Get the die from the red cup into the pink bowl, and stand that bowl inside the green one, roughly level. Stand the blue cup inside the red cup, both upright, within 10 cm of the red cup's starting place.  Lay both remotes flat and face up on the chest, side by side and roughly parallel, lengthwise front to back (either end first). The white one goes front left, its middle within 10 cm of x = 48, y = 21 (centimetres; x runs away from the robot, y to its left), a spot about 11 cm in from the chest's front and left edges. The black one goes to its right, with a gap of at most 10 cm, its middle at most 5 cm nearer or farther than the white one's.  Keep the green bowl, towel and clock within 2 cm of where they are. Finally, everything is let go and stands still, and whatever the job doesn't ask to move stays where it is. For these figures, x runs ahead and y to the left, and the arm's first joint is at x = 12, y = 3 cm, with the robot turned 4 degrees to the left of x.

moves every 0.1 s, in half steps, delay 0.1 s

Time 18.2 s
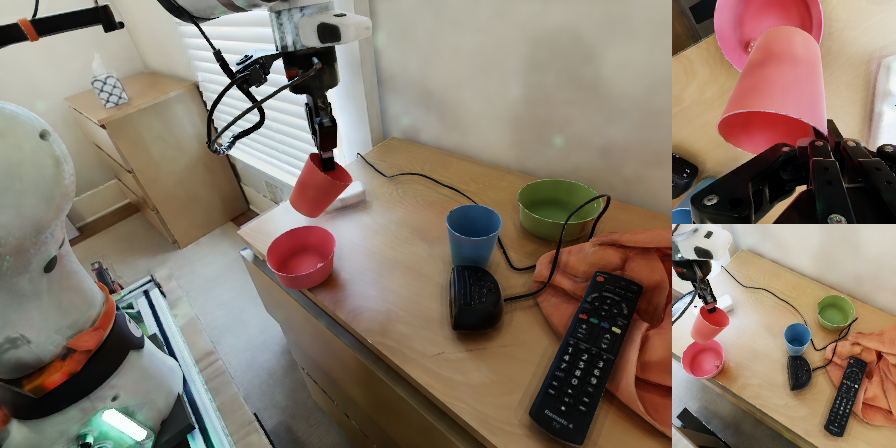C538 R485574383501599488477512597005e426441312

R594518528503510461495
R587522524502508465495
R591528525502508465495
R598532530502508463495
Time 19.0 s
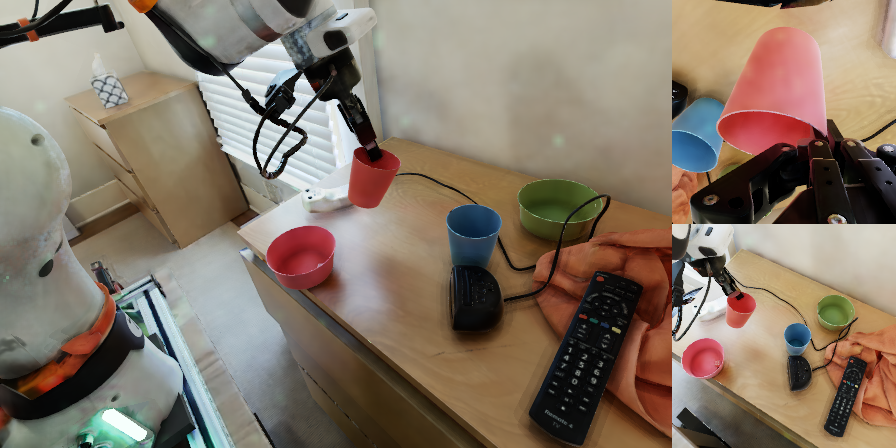C538 R506578391536593494486512598005e429443323

R605534532502510463495
R611538534501508460495
R604536530502508463495
R592552528500506468495
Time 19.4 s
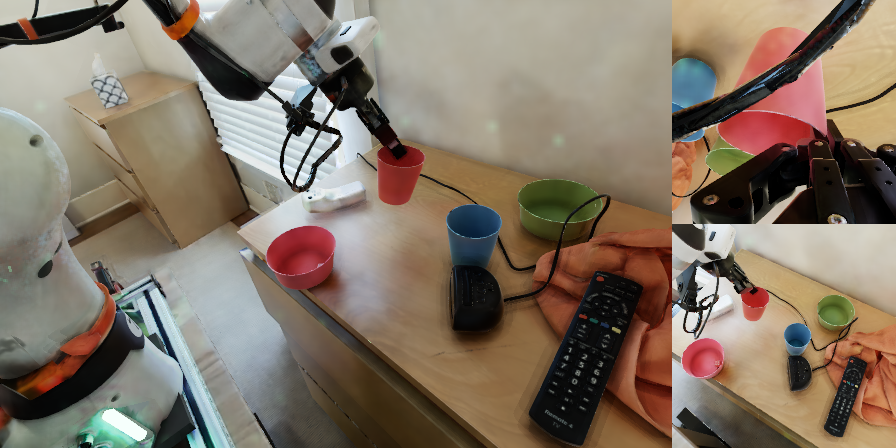C538 R516581394552585494491512599005e431446333

R581564528500506475495
R566566523500504481495
R553562518498504487495
R542552513497502490495
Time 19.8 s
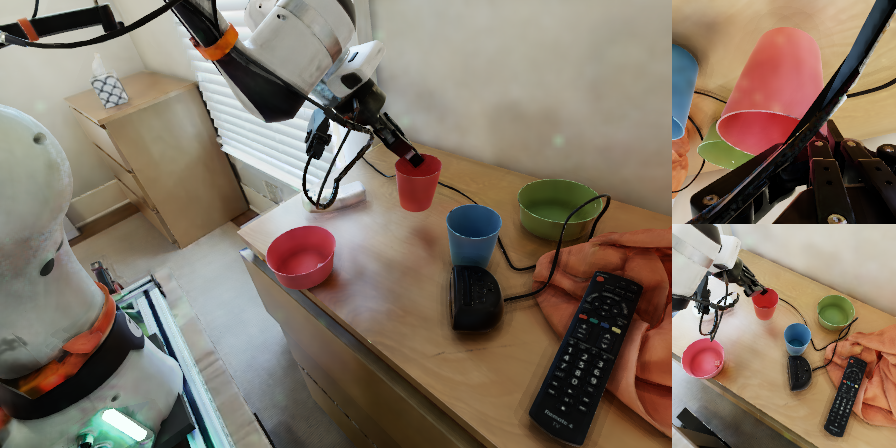C538 R522588396558581494494511599005e433450343

R537540511498500493495
R535528510
R533520507
R532512505
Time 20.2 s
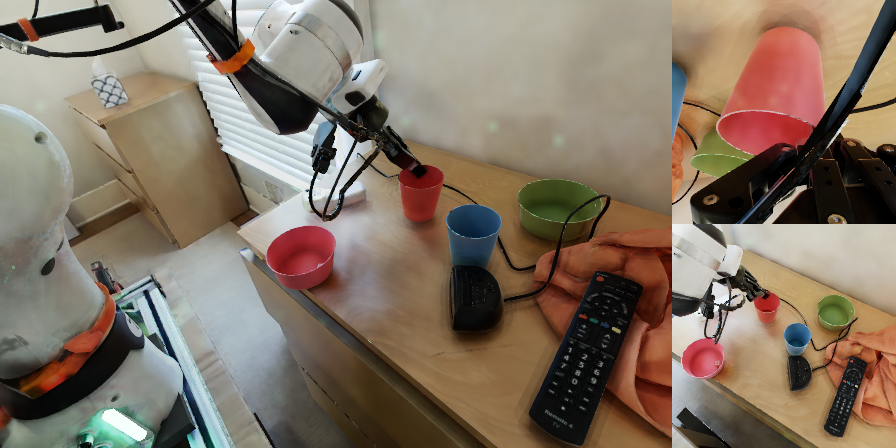C538 R523593397560580494495511599005e434454350

R530510504
R530508504498500495521
R530506506497500497521
R530506506497500497521
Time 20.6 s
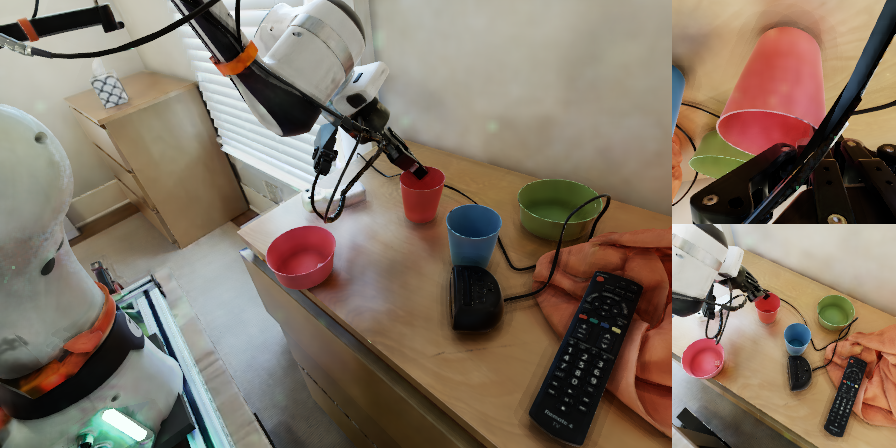C538 R523594397560580494495511599010e435455351

R528506504497500497512
R525508502
R516508501
R508506503
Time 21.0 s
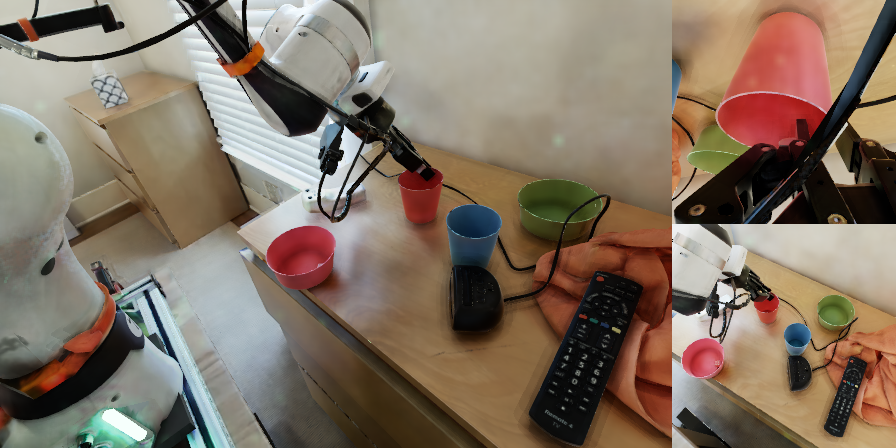C538 R526594398561579493495512599027e435456353

hold
hold
R496498499
R497498497
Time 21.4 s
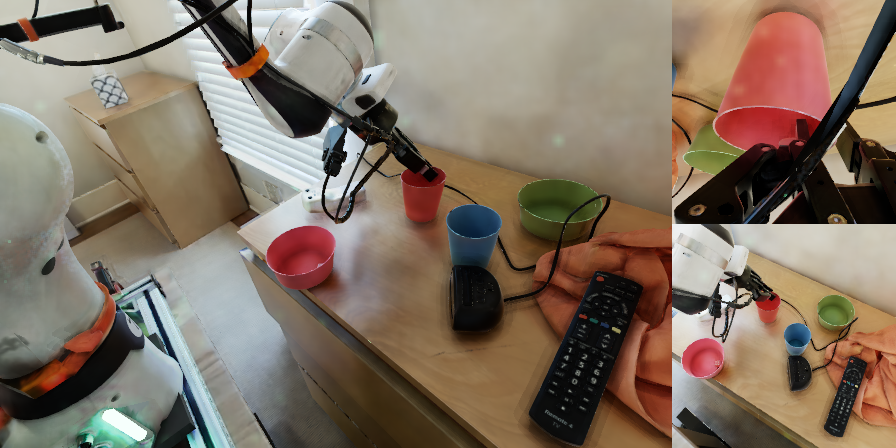C538 R527595398561579493495513599027e435457354

R497498497
R482478498
R466458501
R448434499501500503500
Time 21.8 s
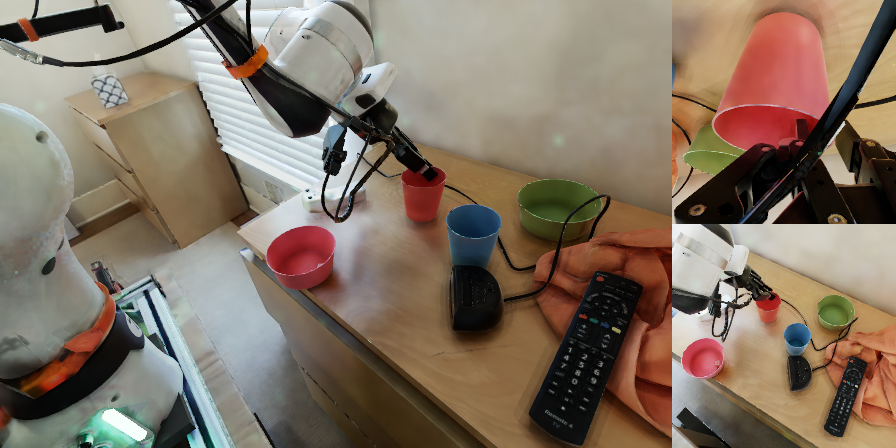C538 R526594400561579494494512599027e434456352

R434414490499502504500
R415430470495502513500
R401454457493500521500
R389478447490498528500
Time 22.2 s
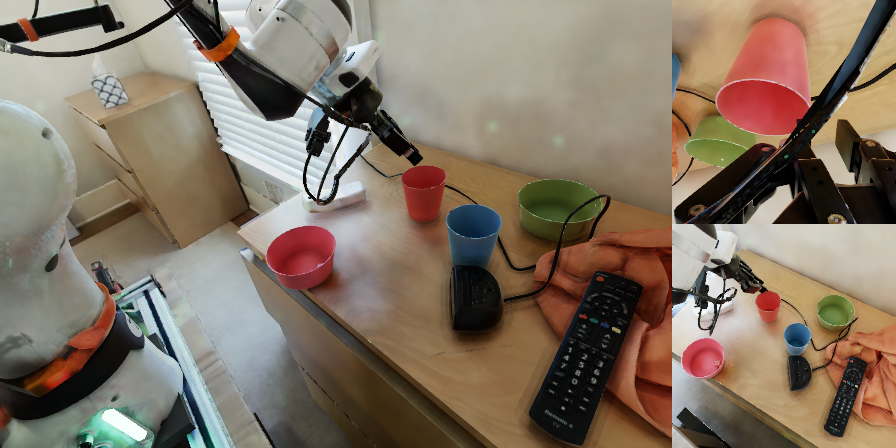C538 R518586401557582494493512599027e431450344

R415490451491500520500
R415496451490500522506
R411500452490498524506
R401504451488498528506
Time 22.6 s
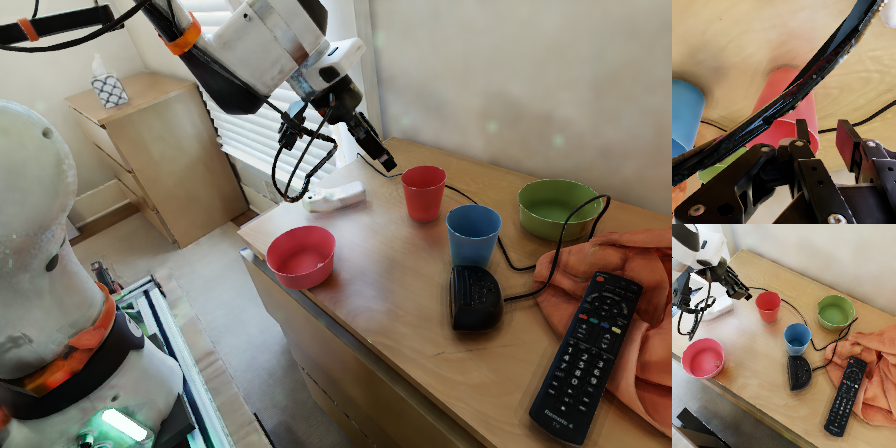C538 R506587396546588492491513599033e430446336

R423498459491498520500
R420498457491498520500
R414500455490498522500
R400502453488498528500
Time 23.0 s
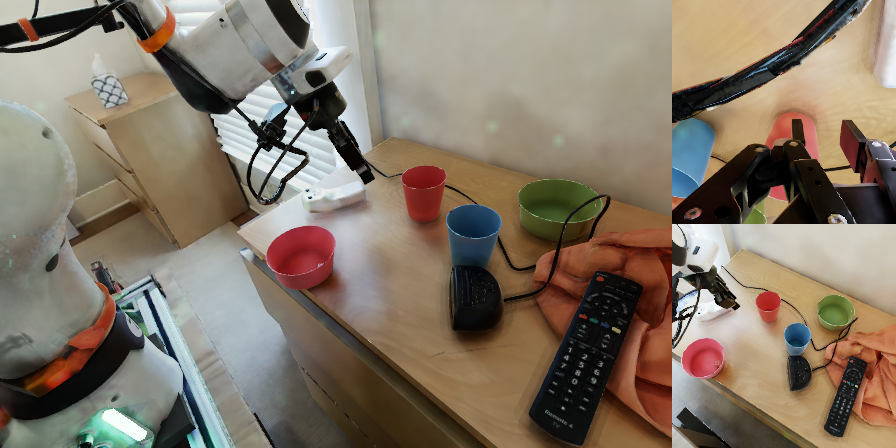C538 R496589392536593491487515598033e429445331

R421498460491498520500
R418498461490498522506
R411500456490498524506
R406502455488498528505
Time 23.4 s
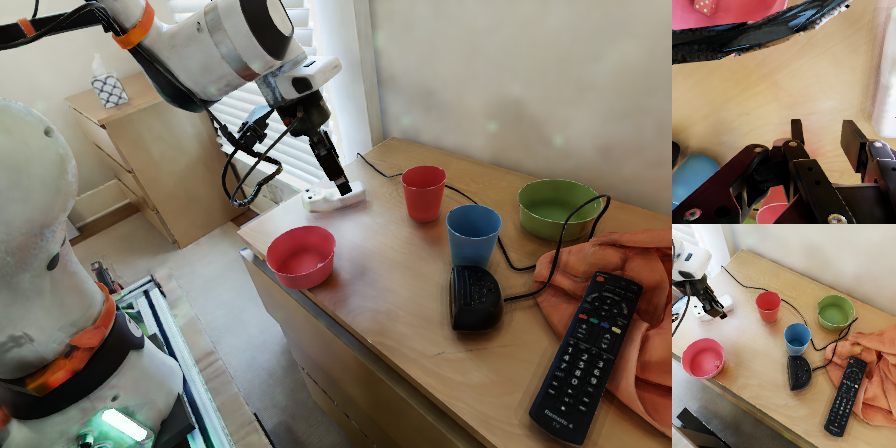C538 R485591388525596488485516597040e427443327

R420500462490498522500
R428498464492498518500
R435496467492498516500
R439496468492498516500
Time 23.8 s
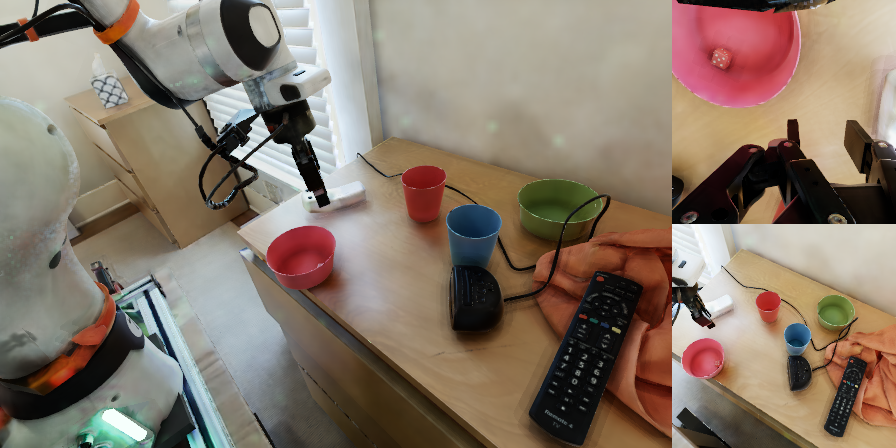C538 R475592385515598486482517597040e427443325

R445494470493498514500
R450494472492498512500
R456494474492498512500
R460492475492500510500
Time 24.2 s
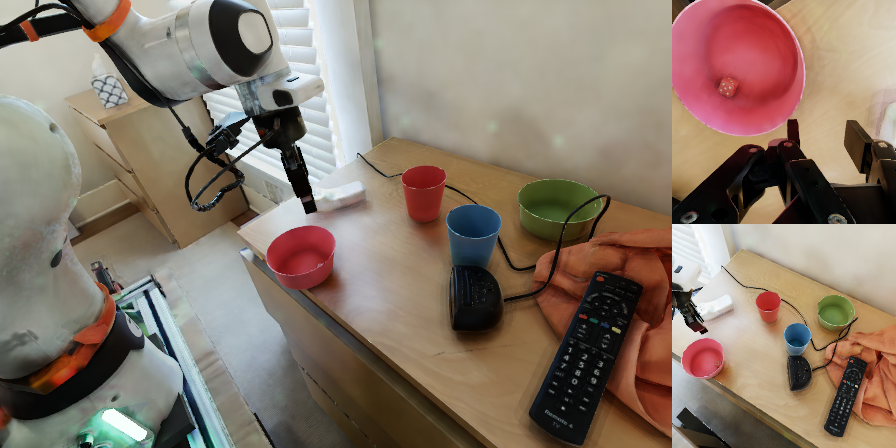C538 R470593383510598484480517596040e426442323

R463492479494500511500
R463492479495500509500
R464492477495500509500
R469492479494500506500
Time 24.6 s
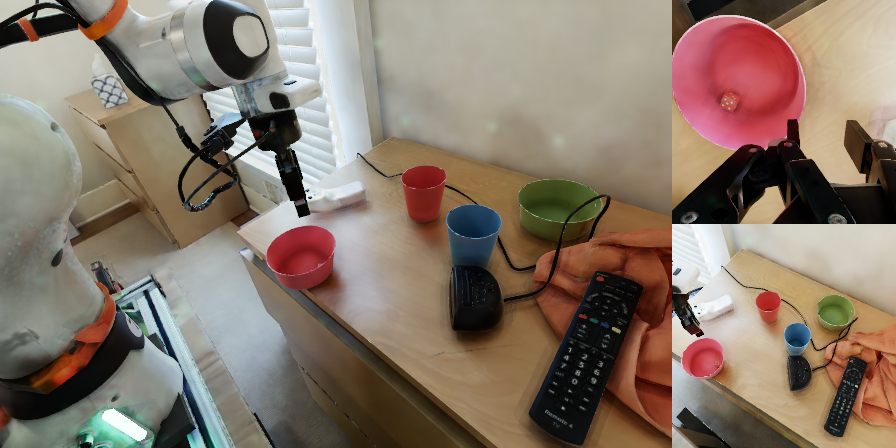C538 R467594382507598484479517596040e426442323

R475490481494500506500
R478490484494500504500
R482490485494500504500
R482490485495500502500
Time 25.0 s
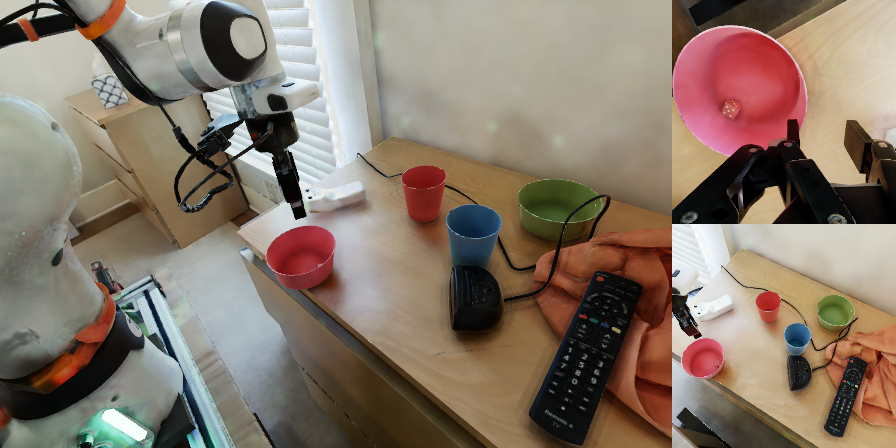C538 R466594382506598483478517596040e426442322

R483490483
R485490488
R490492492
R496494494
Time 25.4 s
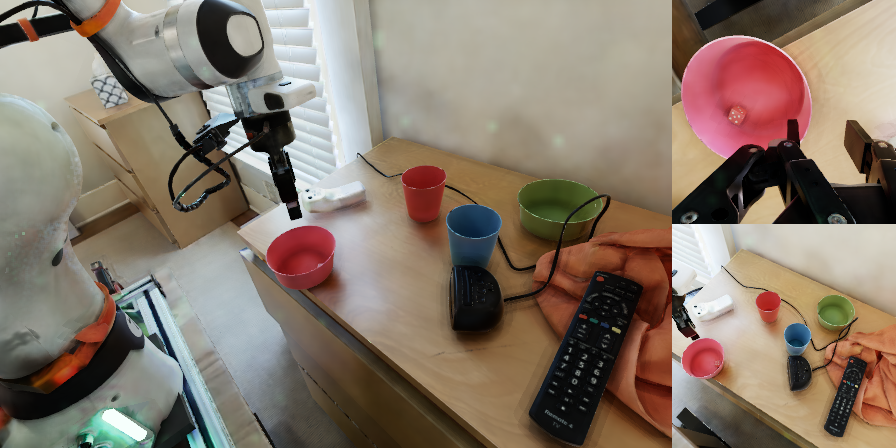C538 R464593380504598482478519596040e426442321

hold
hold
R504502499
R504502499
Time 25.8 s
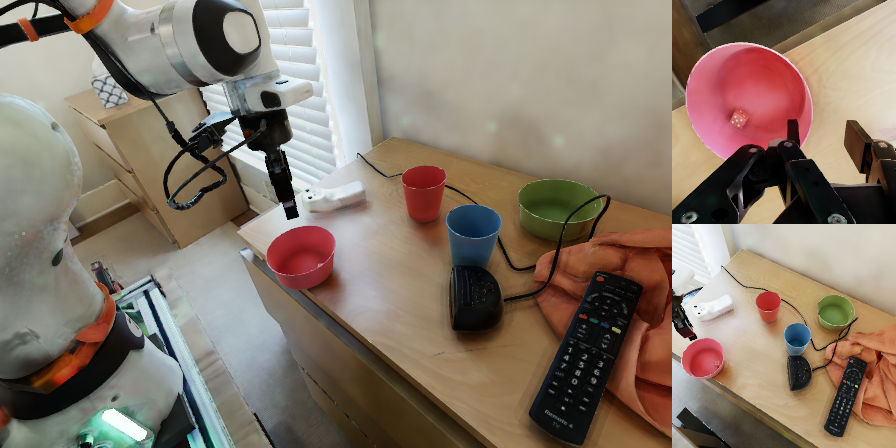C538 R463592380504598482477519596040e426442319

R504502499
R504502499
R506502500
R506502500
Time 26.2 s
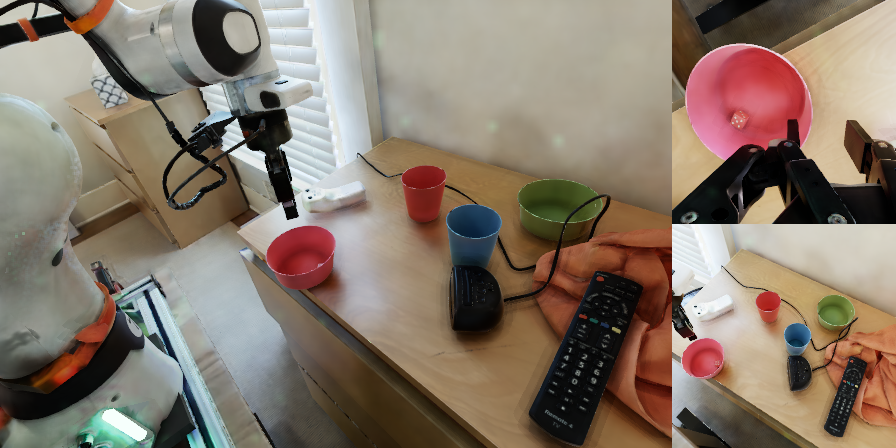C538 R463592380504598482478519596040e426442319

R504502499
R504502499
R504502501
hold
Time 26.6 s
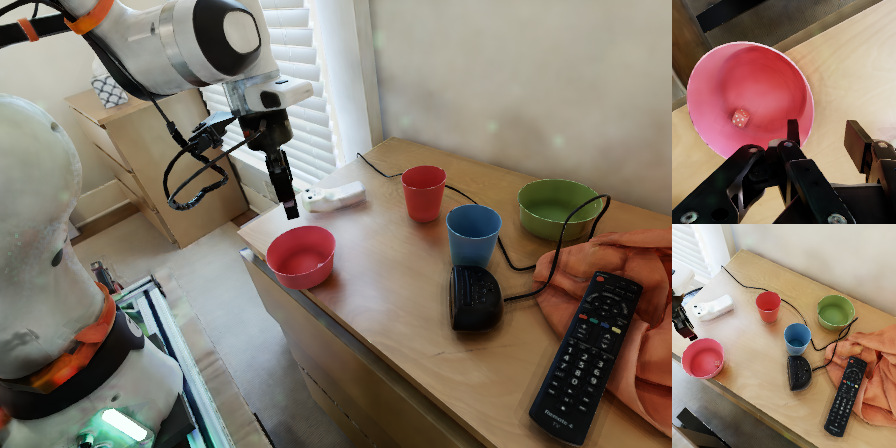C538 R464592380504598481478519596040e426442319

hold
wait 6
R499520497
R495540490
R494556485
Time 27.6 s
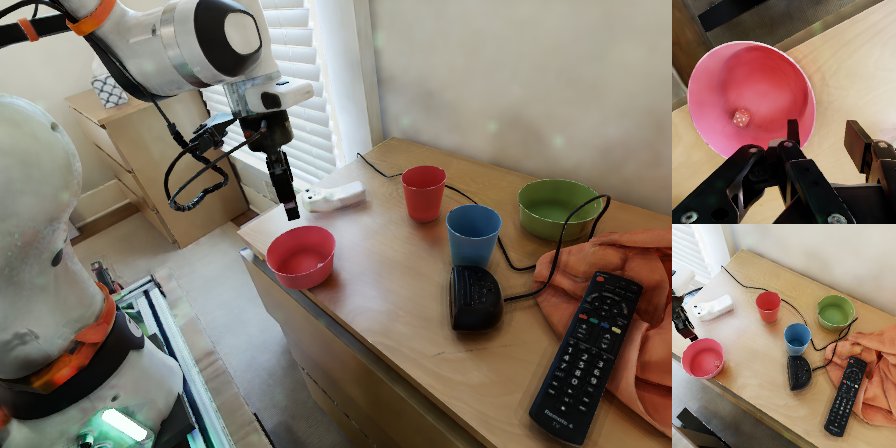C538 R464594379505598481478520596040e426442321

R493566483
R494552487
R494534492
R494516498
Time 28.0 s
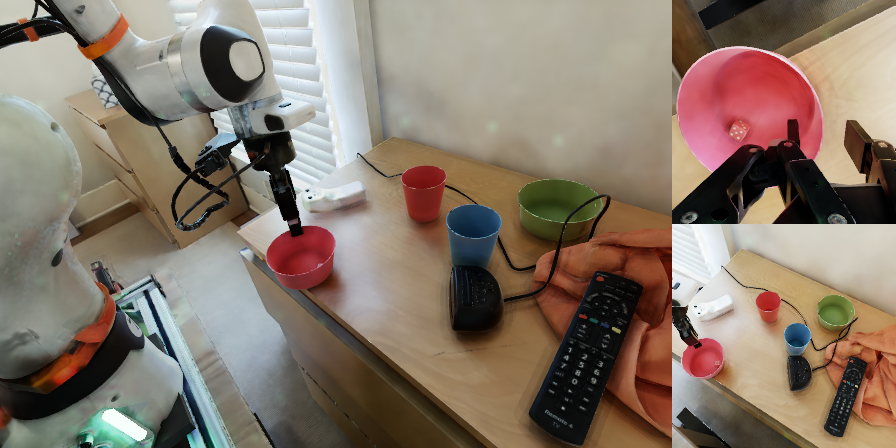C538 R464601377506598479477521595040e426443328

R493506502505504504500
R492502504505504504500
R492502504505504504500
R494502500505502504460
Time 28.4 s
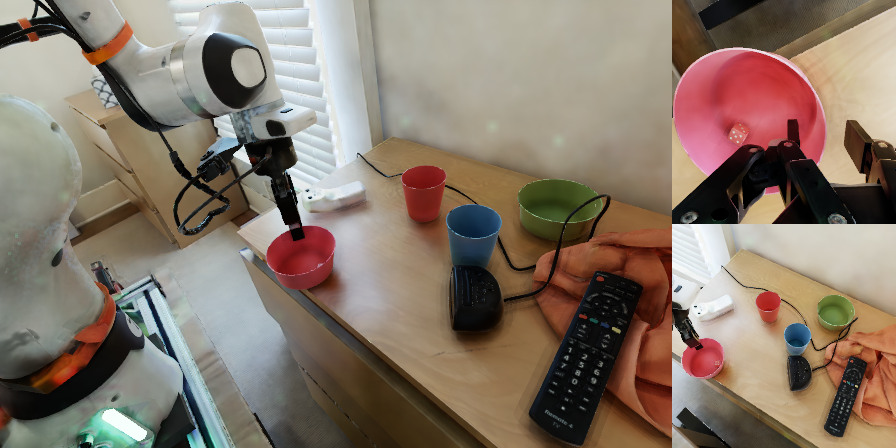C538 R464602377506598480479521596040e426444330

R494502498503500503460
R495502496501498503463
R497500497501498503472
R498500499499498502482
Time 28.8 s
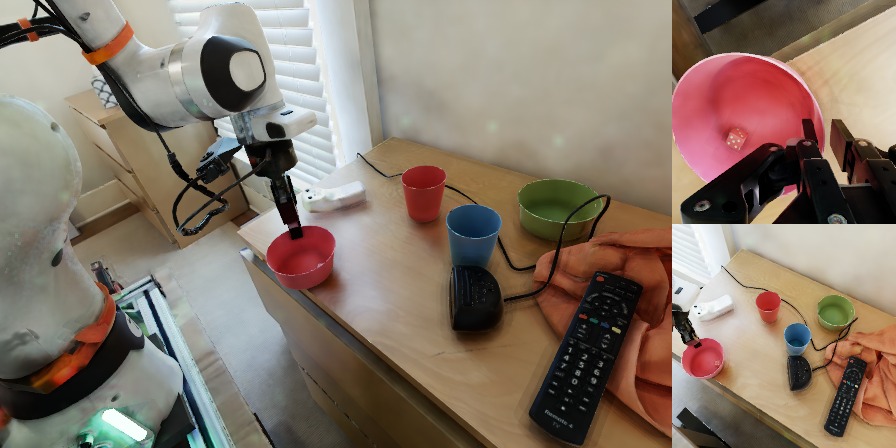C538 R463602377504598481479519596009e426444330

R499498502500498500491
R499498502
hold
hold
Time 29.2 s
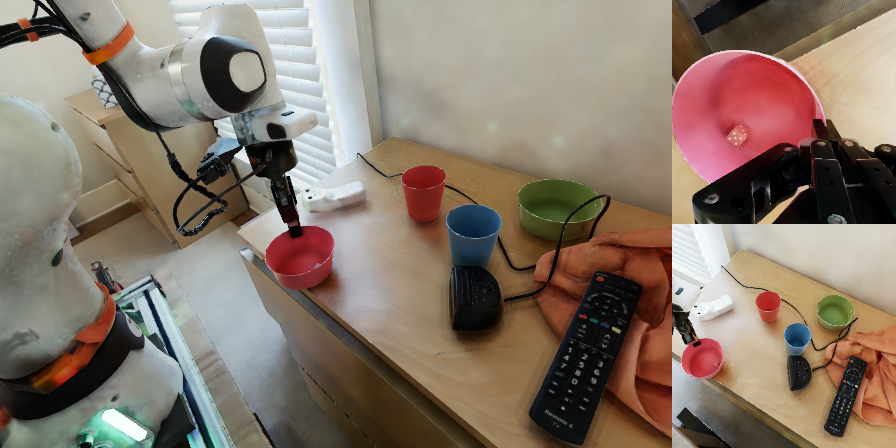C538 R463602377504598481479519596003e426444329

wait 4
R501472498
R503446497
R528424497
R554410496
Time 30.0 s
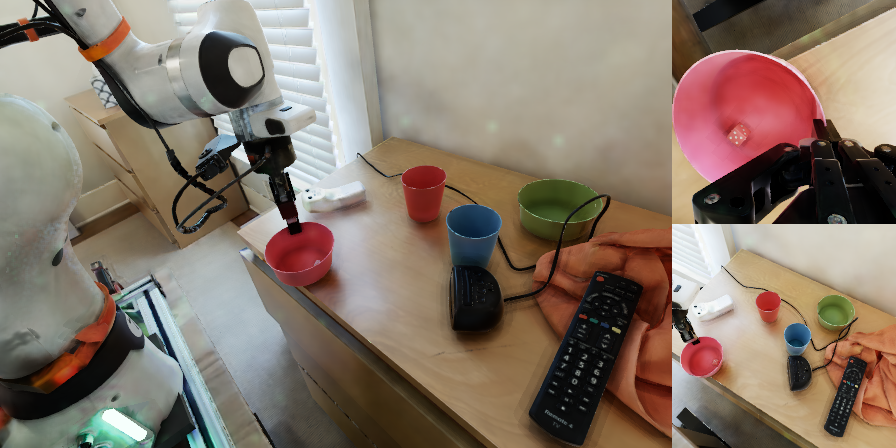C538 R463599378505598482476519595003e426443325

R551428494
R539452490
R522476486
R513490486
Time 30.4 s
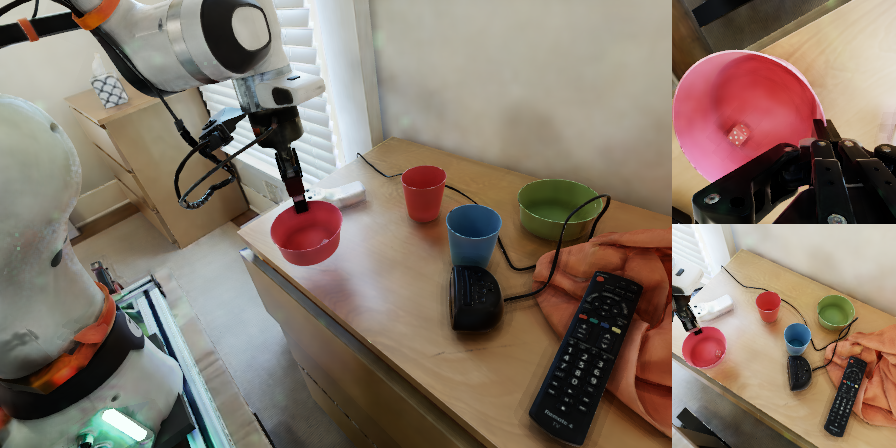C538 R468590379504599484478516596003e427442317

R511494487494500500497
R511494487494500500497
R512494489
R511494493
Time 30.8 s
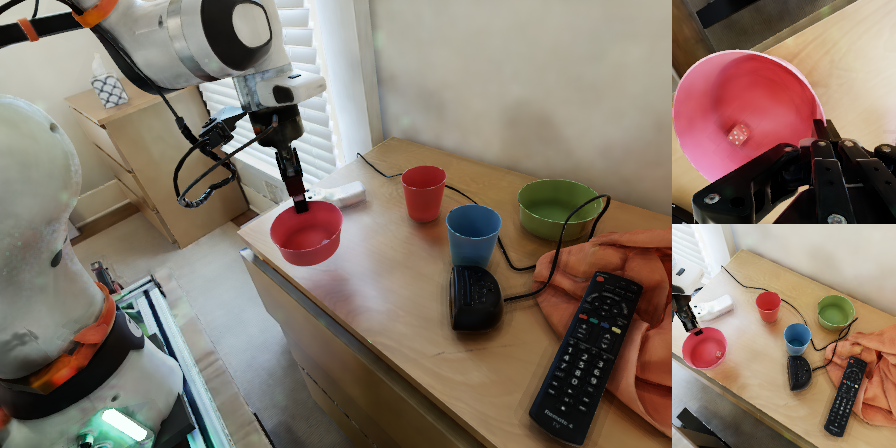C538 R469590378504598482478518596003e427442316

R505496498
hold
hold
hold
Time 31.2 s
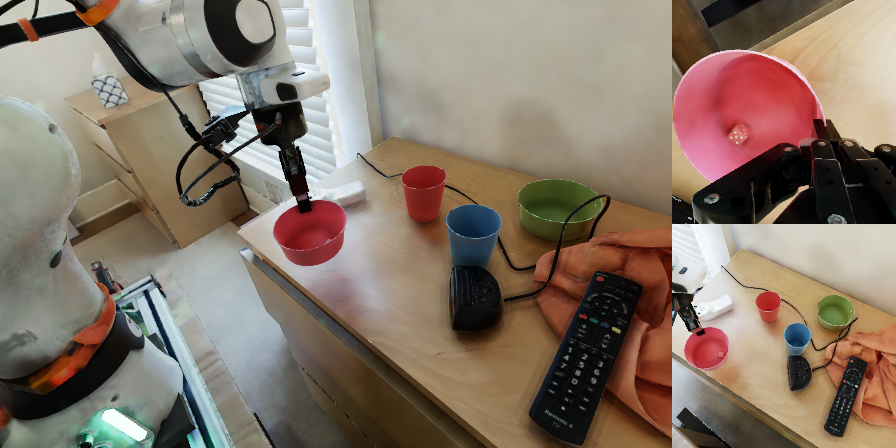C538 R470590377504598481479519596003e427442316

hold
hold
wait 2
R527490501
R556478505
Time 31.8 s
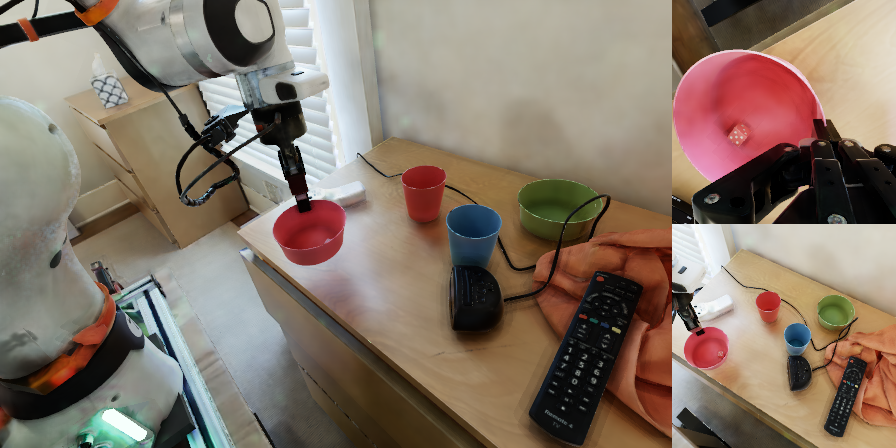C538 R470590377504598481478519596003e427442316

R580470507
R566476506
R568478507
R569480509
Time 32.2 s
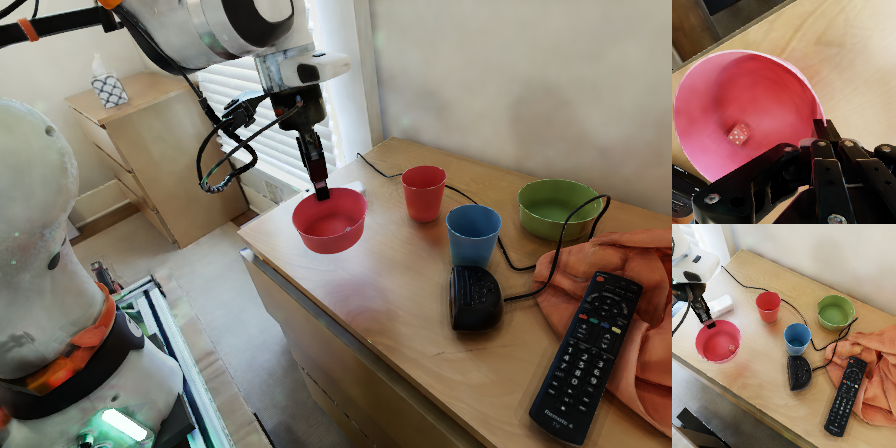C538 R481584378505598482478519596003e427442315

R581476511
R564486510
R570486512
R574486513
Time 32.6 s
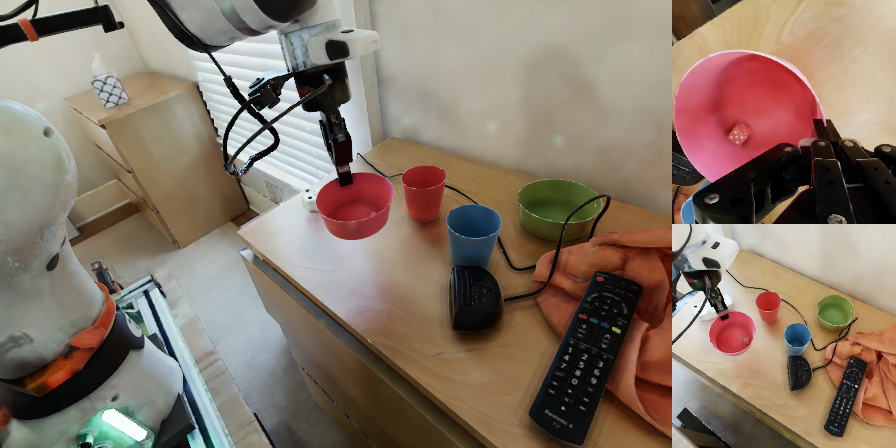C538 R490580378505598482478518596003e428442316

R586482515
R568490513
R571490514
R575490516
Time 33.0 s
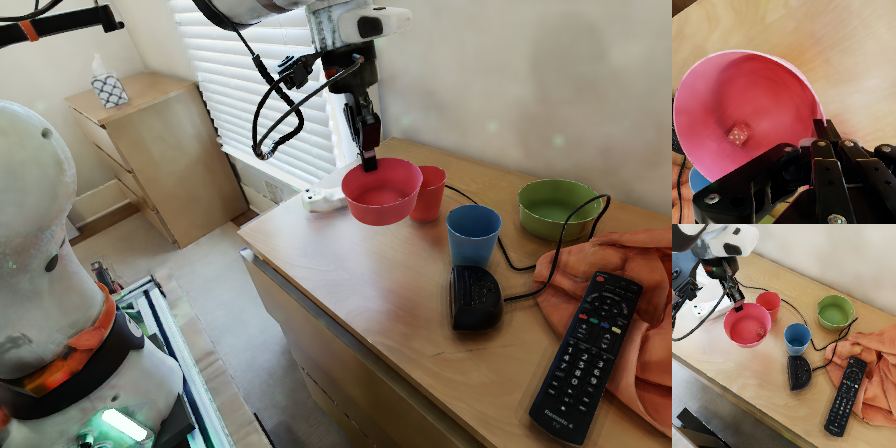C538 R501575379505598482478518596003e429443320

R588486516
R571492514
R577496516
R583498518
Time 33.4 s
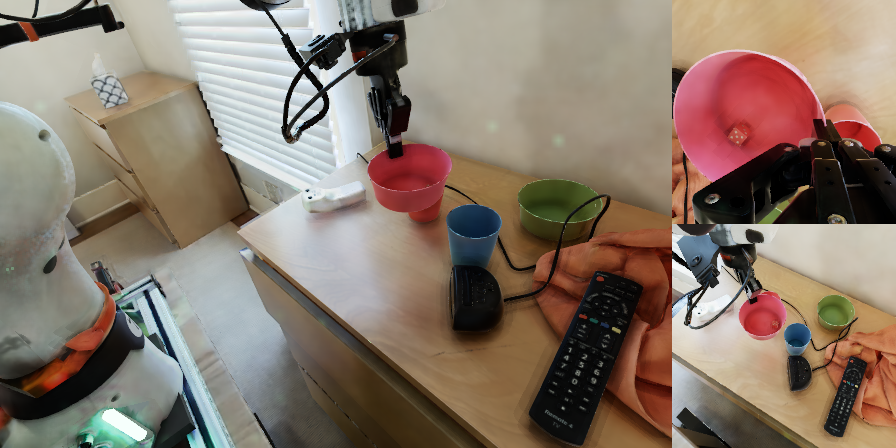C538 R511572379505598482478518596003e431444325

R595498518
R579502517
R583510516
R586516519
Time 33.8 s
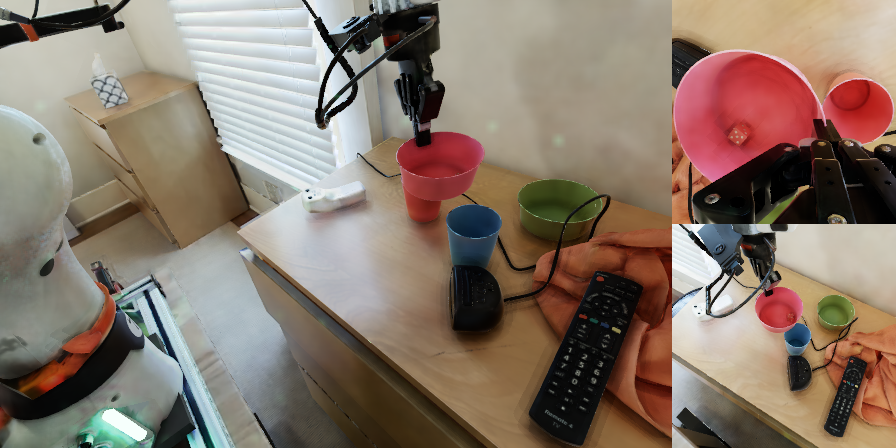C538 R523569380504598482478518596003e434446332

R599518520
R580518519
R584526521
R587534524
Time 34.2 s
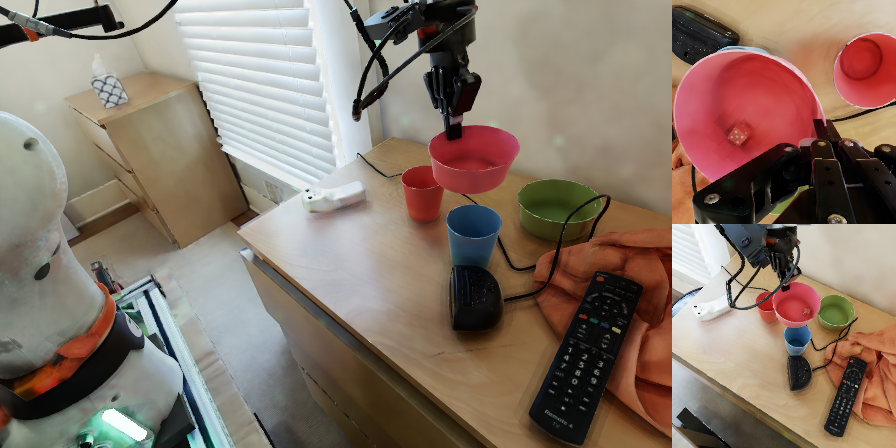C538 R534569380504598482479518596003e438450340

R597540525
R579538523
R581544522
R584548525
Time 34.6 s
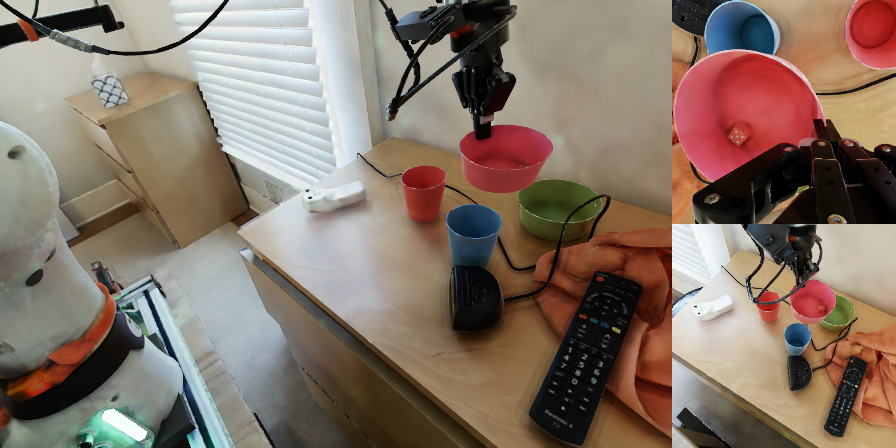C538 R545572381504598482479519596003e444456348

R590550527
R576546524
R571544522
R562542524
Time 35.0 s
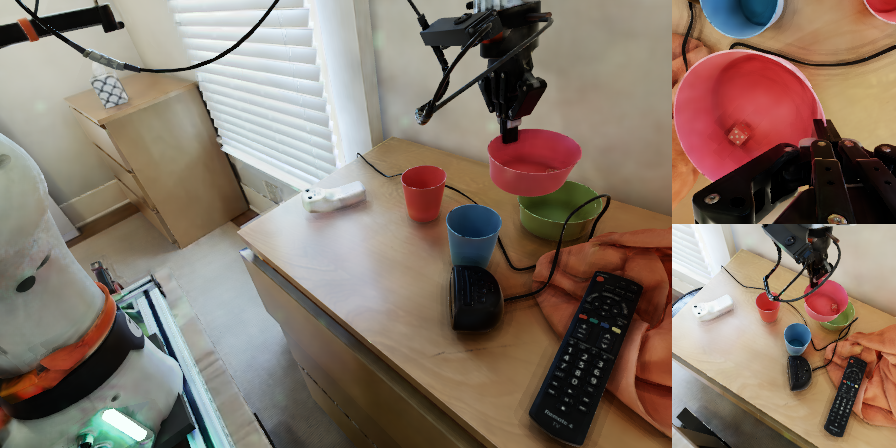C538 R555576382504598481479519596003e450463353

R557538526
R551536524
R543534523
R537532521
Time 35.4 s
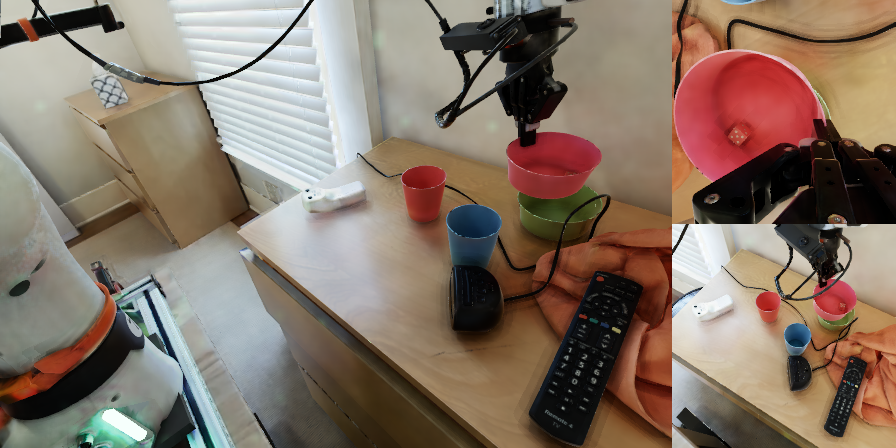C538 R562578383504598480479520596003e455468355

R531530521
R529530521
R527530520
R527530520
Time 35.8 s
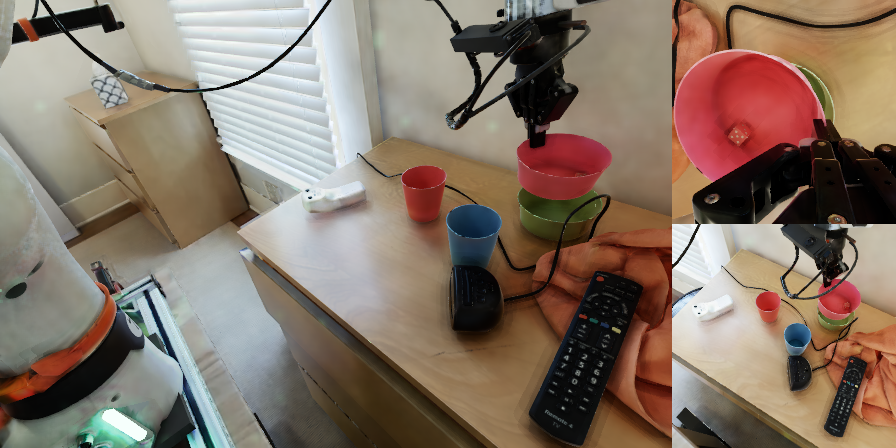C538 R565579383504598480479520596003e457470356

R521528520
R517526519
R511524518
R508522520
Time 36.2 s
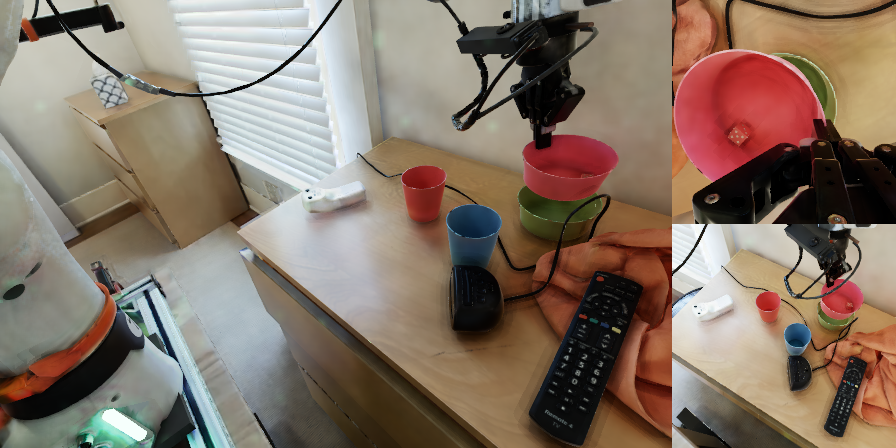C538 R567580383504598480479520596003e459473357

R506522519
R507522517
R506520513
R506514508
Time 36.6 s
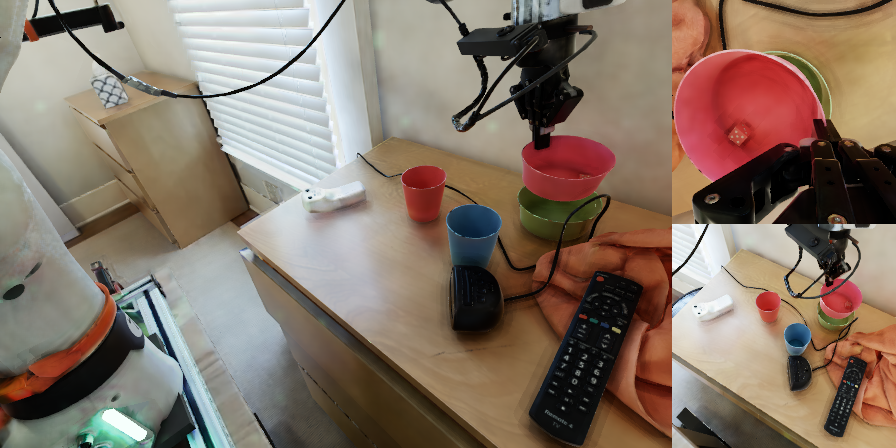C538 R567582385503598481478519596003e459474357

R505506504
R504500501
R502496501
R501496498
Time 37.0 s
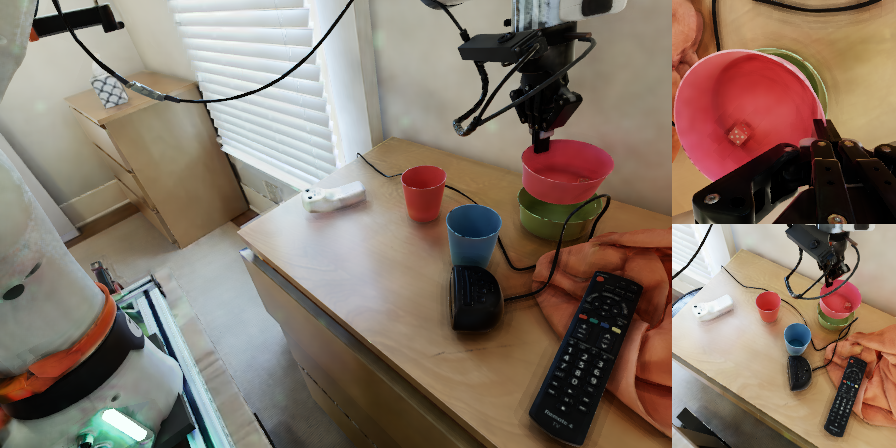C538 R568583385504598481478519596003e460475358

hold
hold
hold
hold
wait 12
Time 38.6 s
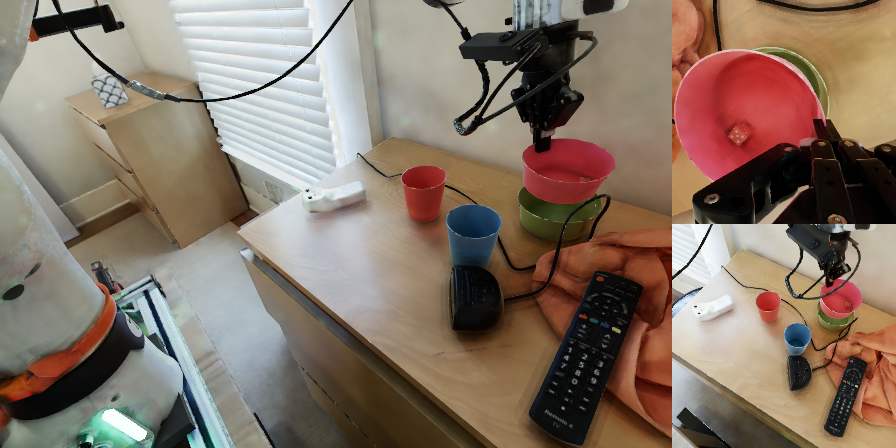C538 R568583385504598481478519596003e460475358

hold
hold
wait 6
R509514505497500497497
R518526510493500495497
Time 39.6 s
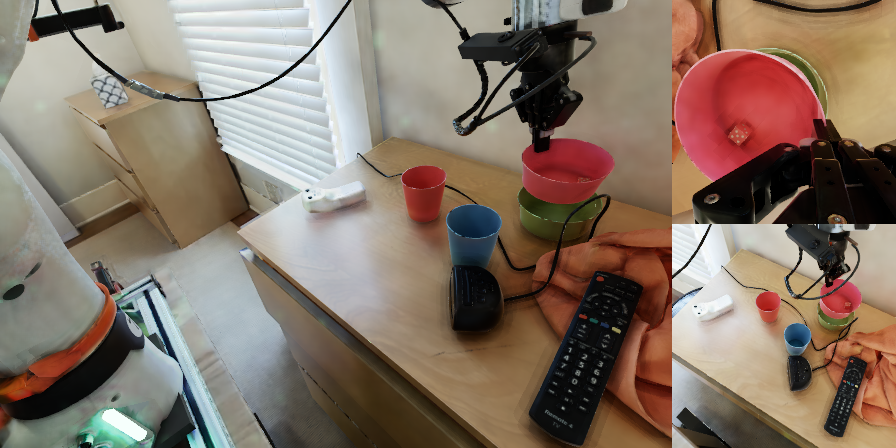C538 R568583385504598482478519596003e460475358

R519544511493500495497
R522558510491502495497
R523568508493502495497
R523572508495504496497
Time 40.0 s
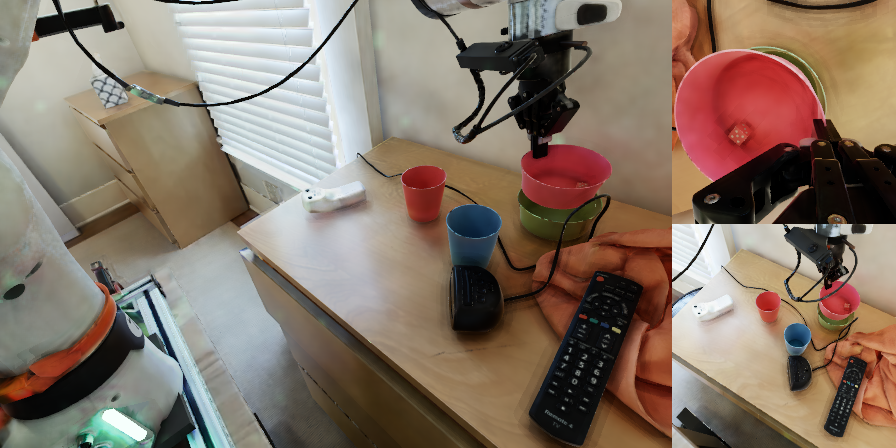C538 R568588386505598480477521595003e460477360

R520564509497504497497
R520554509
R520538509
R520524509
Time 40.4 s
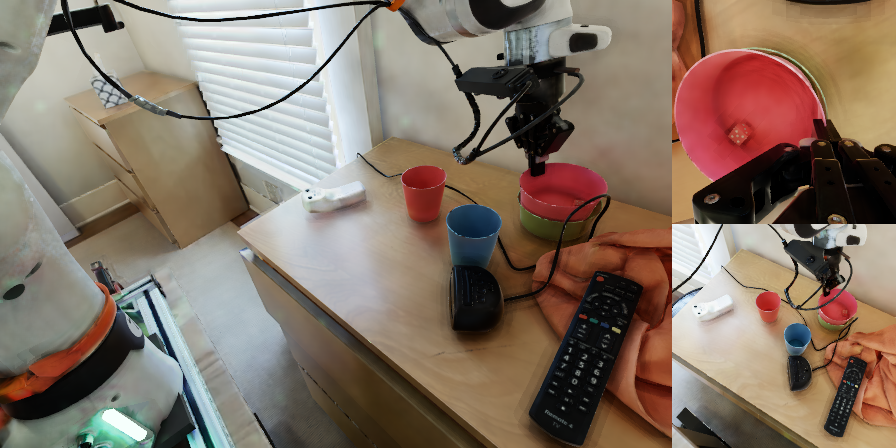C538 R568595386506597478476523595003e462481361

R518516510501506498519
R517512512501506498519
R515512512501506498519
R514512509500504500509
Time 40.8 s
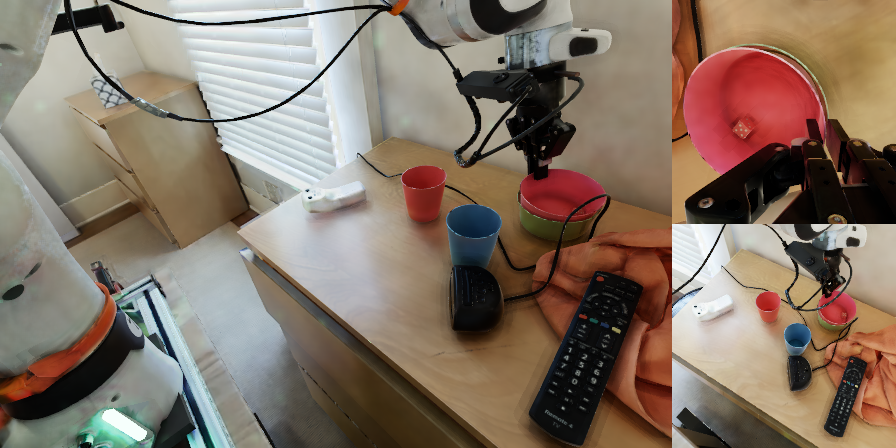C538 R569596386507597478477522595017e462482362

R509510503
R504506501
R500502500
R496498501
